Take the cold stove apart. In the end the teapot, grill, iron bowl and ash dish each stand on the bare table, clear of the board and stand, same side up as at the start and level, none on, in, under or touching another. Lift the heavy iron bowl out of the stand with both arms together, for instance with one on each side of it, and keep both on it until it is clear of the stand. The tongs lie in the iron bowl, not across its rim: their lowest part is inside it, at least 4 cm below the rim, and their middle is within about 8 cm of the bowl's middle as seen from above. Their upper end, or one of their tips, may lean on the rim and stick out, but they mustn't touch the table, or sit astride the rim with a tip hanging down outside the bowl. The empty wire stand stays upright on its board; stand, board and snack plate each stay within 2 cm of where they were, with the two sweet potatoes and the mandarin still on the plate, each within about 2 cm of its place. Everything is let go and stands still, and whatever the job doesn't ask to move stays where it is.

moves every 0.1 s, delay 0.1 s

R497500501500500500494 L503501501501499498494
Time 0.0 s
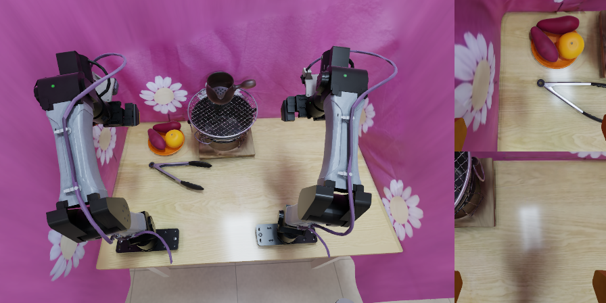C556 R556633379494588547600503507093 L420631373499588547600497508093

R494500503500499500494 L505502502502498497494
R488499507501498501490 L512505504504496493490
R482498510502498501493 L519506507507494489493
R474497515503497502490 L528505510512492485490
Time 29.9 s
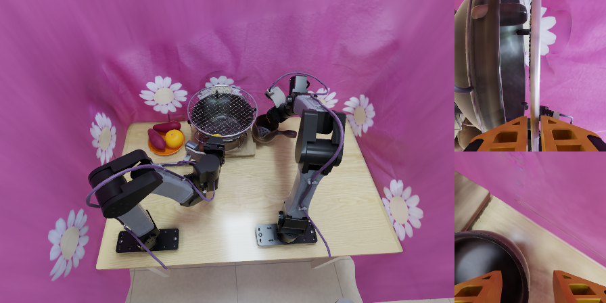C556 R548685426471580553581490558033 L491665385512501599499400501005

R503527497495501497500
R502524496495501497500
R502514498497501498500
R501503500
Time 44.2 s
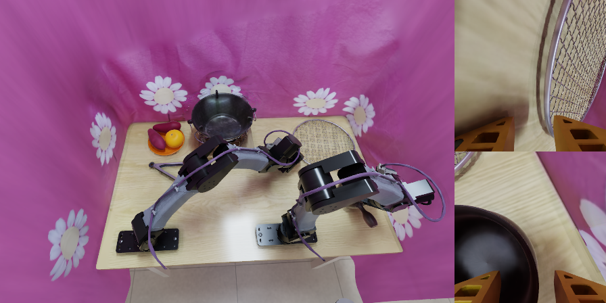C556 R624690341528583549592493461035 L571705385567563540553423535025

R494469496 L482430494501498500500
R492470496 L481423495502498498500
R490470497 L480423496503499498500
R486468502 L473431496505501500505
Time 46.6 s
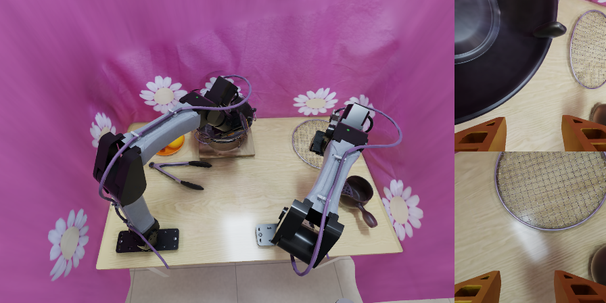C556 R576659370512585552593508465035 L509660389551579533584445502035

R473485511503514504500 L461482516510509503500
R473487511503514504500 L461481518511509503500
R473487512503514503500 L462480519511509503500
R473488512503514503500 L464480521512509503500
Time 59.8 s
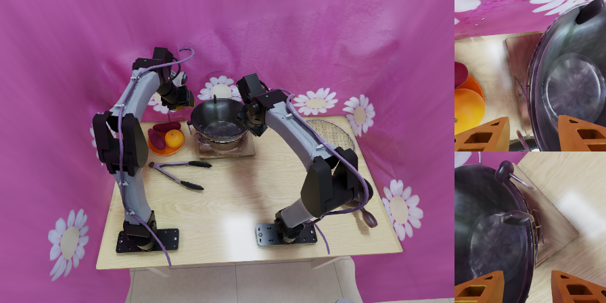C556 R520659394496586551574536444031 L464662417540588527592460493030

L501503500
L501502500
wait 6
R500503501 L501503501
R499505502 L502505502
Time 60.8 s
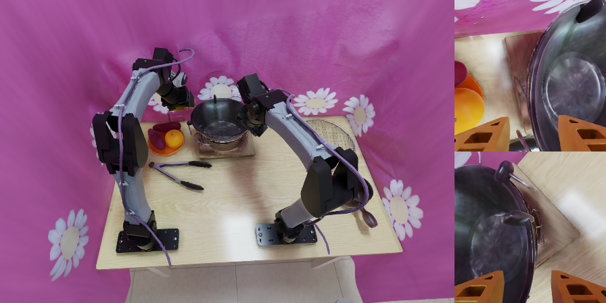C556 R520659394496586551574537444031 L464663417540587527591460493030

R499509505 L504509503
R498513508500499500500 L506514503
R498517511 L508518504
R497520512499498499500 L508519505
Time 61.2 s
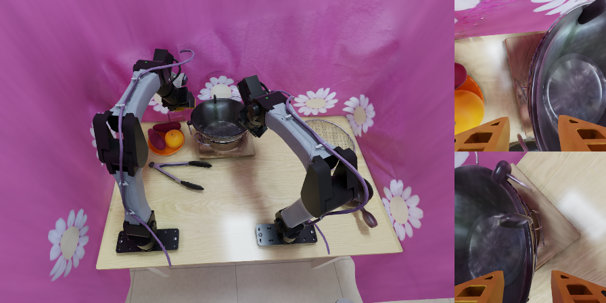C556 R520661395496586551573537443031 L464664417540587527591460493030

R496521513499497499500 L509519506500501500500
R496521513499496498500 L510519506
R496517511499496498500 L510518505
R496515510499496498500 L510517505
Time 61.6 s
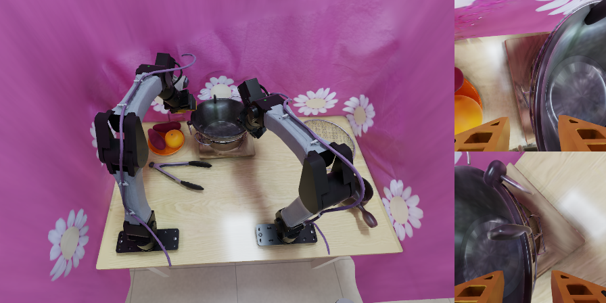C556 R520666397496586551573538443031 L465668418541587528591459493030

R496514509499496498500 L509518504
R498515508499497498500 L508519504
R498516507499497498500 L508520503
R498515506499497498500 L507520503
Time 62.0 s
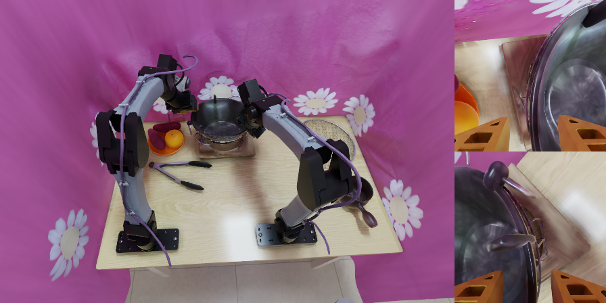C556 R520668399495586551573538444031 L467669419541586530591459492030

R497514506498496498500 L508521503
R497511506498496498500 L507520502497501500500
R498510504498497498500 L506518502497501501500
R498508503499497498500 L505517501497501501500
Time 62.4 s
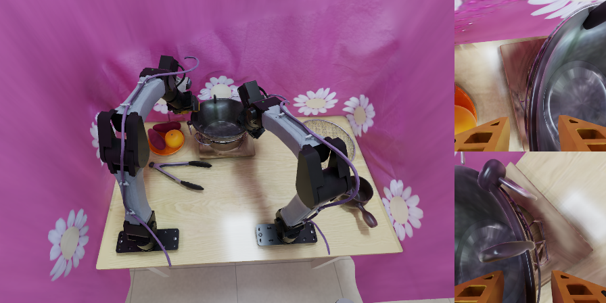C556 R520670400495586551573538444031 L468670419542586530591459492030

R498507503499497498500 L505515501497501501500
R498507502499497498500 L505515501497501501500
R499507502498497498500 L505515500497501501500
R499507501498498498500 L504514500497500501500
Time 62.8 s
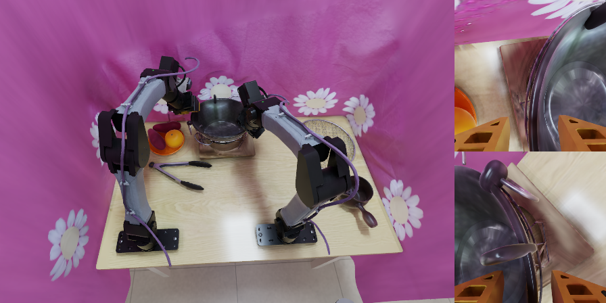C556 R520671401495586551574538444031 L468671420542586530591459492030

R499505501 L502509499
L500503500
hold
R499498500 L498499501
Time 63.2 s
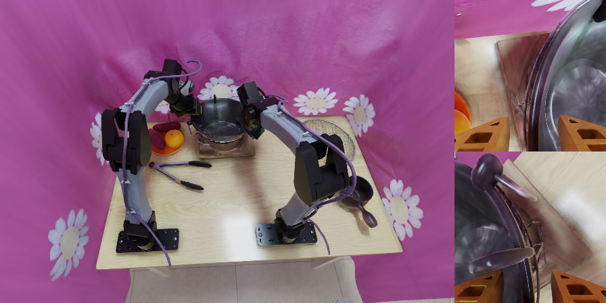C556 R519673401495587550575536445031 L469674419542587527591459492030

R499498500 L498499501
R499498500
R499498500
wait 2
R499498500
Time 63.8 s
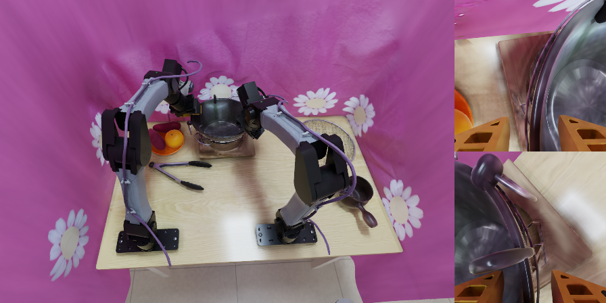C556 R519673401495587550575536445031 L469674420541587527591459493030

hold
hold
hold
hold
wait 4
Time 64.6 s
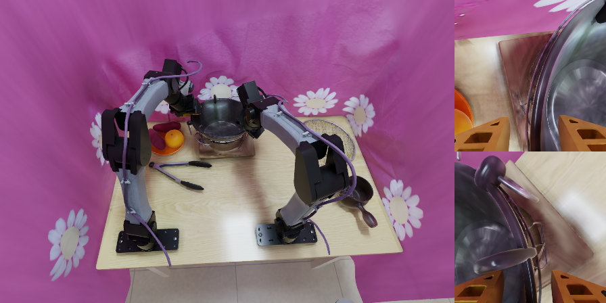C556 R519672401495586550575536445031 L469674420541587528591460493030

hold
R501500499500500500470 L500499500500500500470
R501500499500500500470 L500499500500500500470
R500500499500500500489 L500499500500500500488
R500499501501501501492 L500500500500500500492
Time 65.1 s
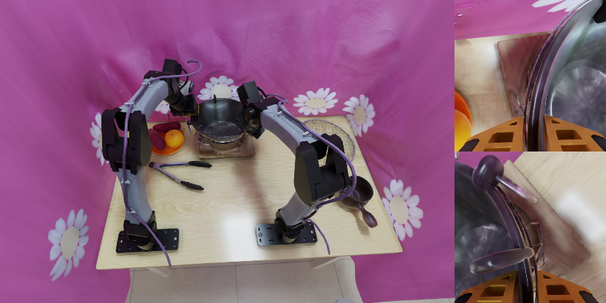C556 R520672401496587550576535446009 L469674420541587527591459493009

R500499501500501501492 L500500500500500500492
R500499501500501501492 L499500500500500500492
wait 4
R499498501 L500498500
R499497501 L500498500
R500495501 L500495500
R500492501 L500493500
R500492500 L500492500
R499491500 L500491500
R500491501 L500491500
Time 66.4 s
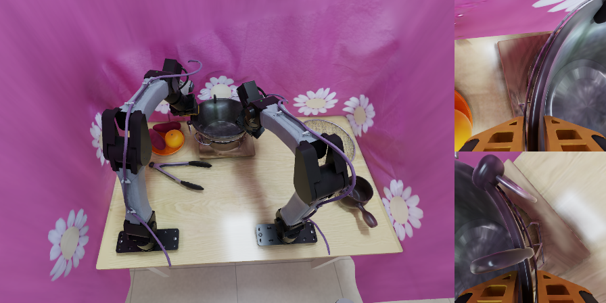C556 R520672401496587549577534446009 L469674420541587527591459493009

R500491501 L500492499
R500491501 L500492499
R500491501 L500492499
R500491502 L500492500
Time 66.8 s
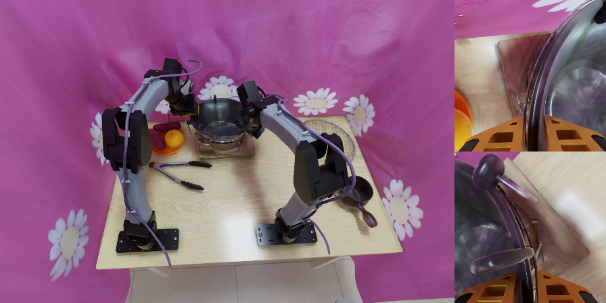C556 R519672401496588548577534446009 L469674420541587527591459493009

R500491503503501501492 L500493500
R500492504504502501493 L500493501
R500492506504502501493 L500493502
R500492506504502501493 L501494502
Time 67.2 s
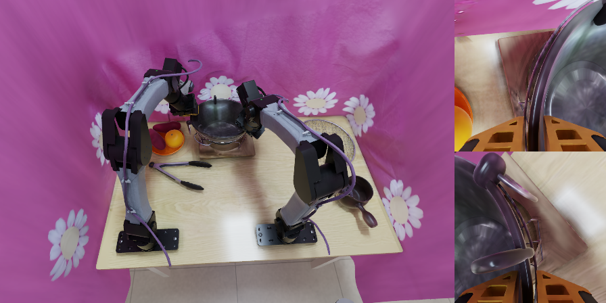C556 R519672399495589546577533445009 L469674419541588526591459494009

R500490506504502501493 L500492502
R500489507505502501493 L501491503
R500485508505502501493 L500487504
R500482509505502501493 L501483505
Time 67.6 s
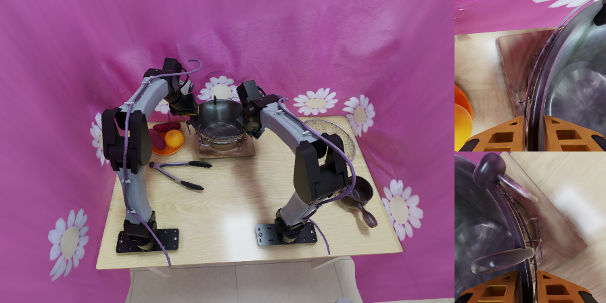C556 R519672399494589545577533445008 L469674419540588525591460494009

R501480510506501500493 L501483506503501499492
R501480512507501500493 L502483507504501499492
R501482514508501500493 L503486508505501498492
R501484515508501499493 L502487509505500498492
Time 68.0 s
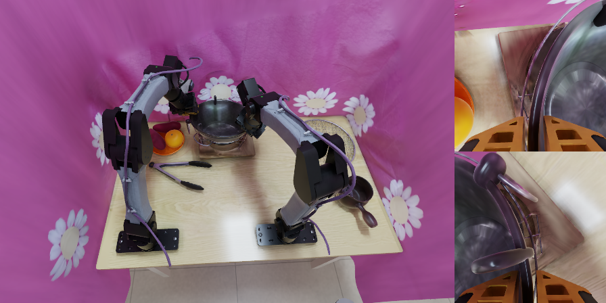C556 R519670398494590543576532443008 L469672418539589523592461495009

R501485516509501499493 L502489509506500498492
R501485517509501499493 L502488510506501498492
R501486517509501499493 L502489510506501498492
R501486517509501499493 L502489510506501498492
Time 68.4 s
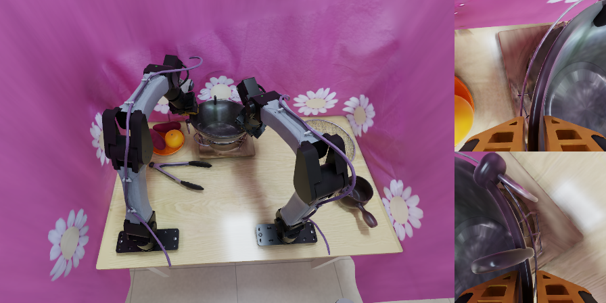C556 R519670397494590542576532443008 L469671418539589522592461495009

R501487516509500499493 L503490510506500498492
R501489515508500499493 L502492508505500498492
R500491514508500500493 L502494507504500498492
R500492513507500500493 L502495506504500498492
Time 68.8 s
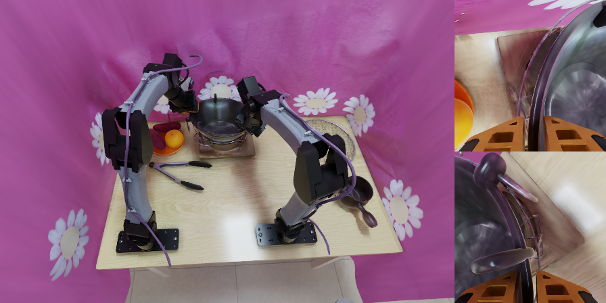C556 R519669398495590544576532443008 L469670419540588524592460494009

R500492511506500500493 L501496504503500499492
R499493509505500500493 L501497501
R499495507504500501493 L500498499
R498496505503499501493 L500499498
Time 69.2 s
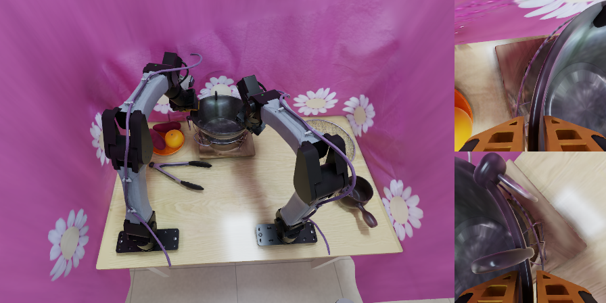C556 R520668400496588547576533444008 L470669421541587527591459492009

R498496504 L500499497
R498496504 L499500496
R498497503 L499500496
R498497503 L499500496
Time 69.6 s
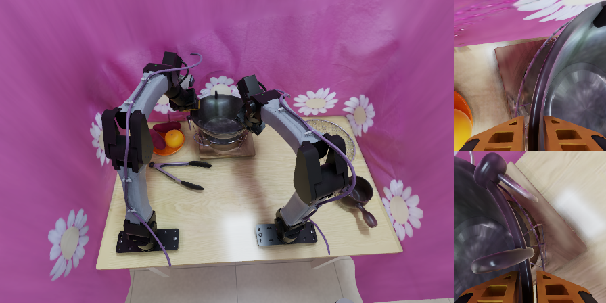C556 R520668400496588548576533445008 L470669421541587528591459492009

R498497503 L499500496
R498497502 L499500496
R498495502 L499498496
R498493502 L499496496
R498487502 L499490496
R498481502 L499484496
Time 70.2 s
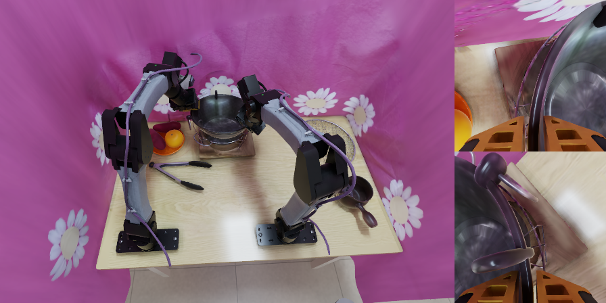C556 R520667401496588548577534445008 L470669421541587528591459492009

R498474501 L500477495
R498472500 L500475494
R500472497 L502476492496501500492
R501475495497502501493 L502479491495502500492
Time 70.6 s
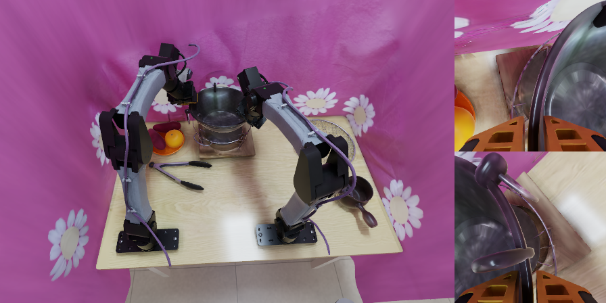C556 R519659403495586551577536448008 L469659422541586532591459492009

R502478491496502501493 L505483489494502500492
R504481488495503501493 L507488487492503500492
R506487486493503500493 L508494485491503500492
R507489484493504500493 L508497485490503500492
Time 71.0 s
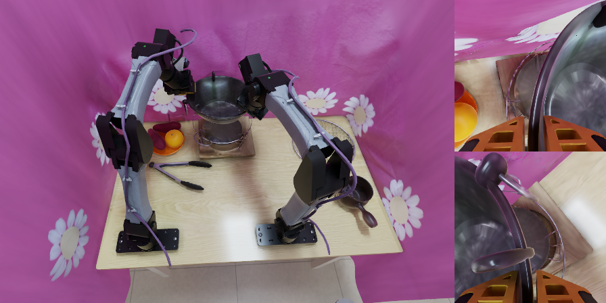C556 R519648403493584554578538450008 L468647422540584535591460492009

R507495485493504500493 L508503486490503500492
R506499487493504500493 L507507488491503500492
R505505489493504500493 L507513489491503500492
R505507490493504500493 L506515491491503500492
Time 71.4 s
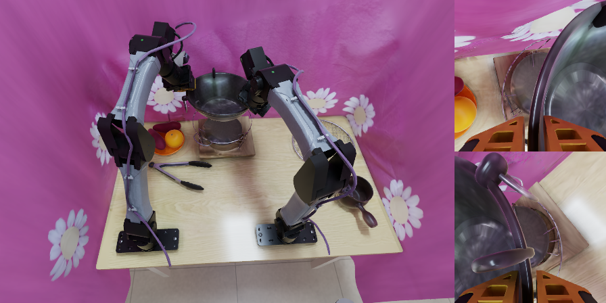C556 R520643401493584553578538450008 L469643420540585534591460492009

R504508493494504500493 L506515493492503500492
R504507494495504500493 L506514495493503500492
R504507495496503500493 L505514495494503500492
R504507495496504500493 L505514495494502500492
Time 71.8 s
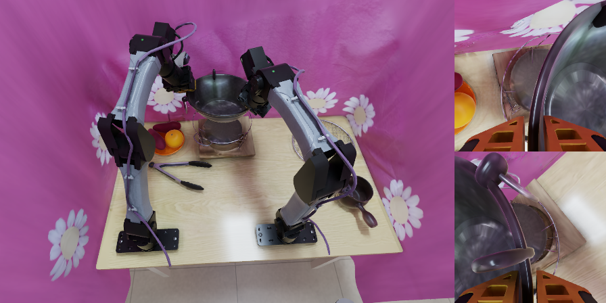C556 R520643400493585552578537449008 L469643419540585533591460493009

R504507496496503500493 L505513496494502500492
R503506497497503500493 L504512497495502500492
R502505499498503500493 L503509498496502500492
R500502501 L500505498
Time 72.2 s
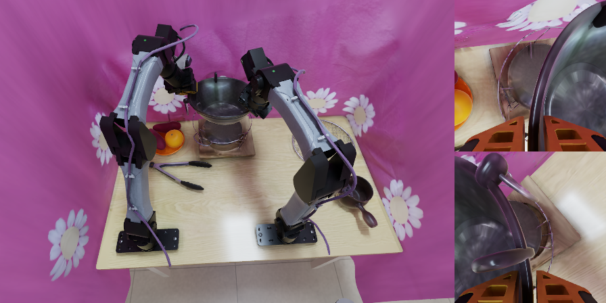C556 R521645398495587548577534446008 L471646418542587528591459493009

R499500502 L499501499
R499499503 L498500499
R499499503
R502499501 L502499497
R505499498502500501493 L505499494501499501492
R514499492502499501493 L513500486500498501492
R523500486502498501493 L521500477500497501492
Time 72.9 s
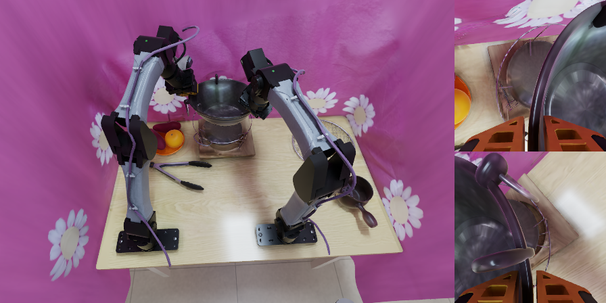C556 R521646398495588547577533445008 L471647418542587527591459493009

R531495480504496501493 L528494468502496501492
R534487477507495502493 L531484464505494501492
R532484477508494503493 L530478463507494501492
R531486478508494503493 L528480463506493502492
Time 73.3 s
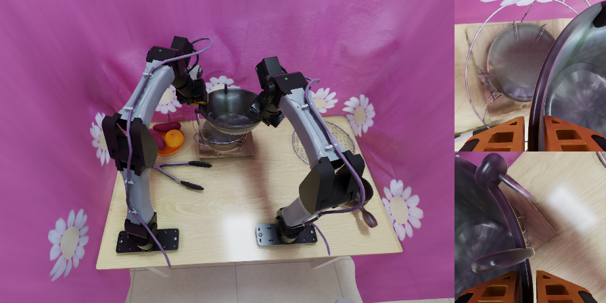C556 R531648391496590544577531445008 L481651411542587524590458495009

R529491479506493503493 L526487464505493502492
R527495480505493503493 L524492465504493502492
R526498480504493504493 L524494463503492502492
R526497480504492504493 L524493463503492502492
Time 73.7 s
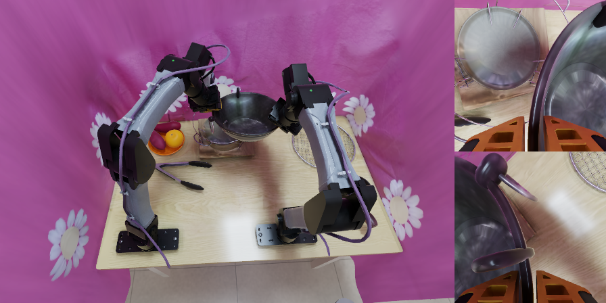C556 R543646382495588546579532448008 L492649400542586528590457497009

R524497481505492505493 L522492464504492503492
R522497482505492505493 L521493464504492503492
R521499482505491506493 L520494463504492503492
R518500484505490506493 L517496463503491503492
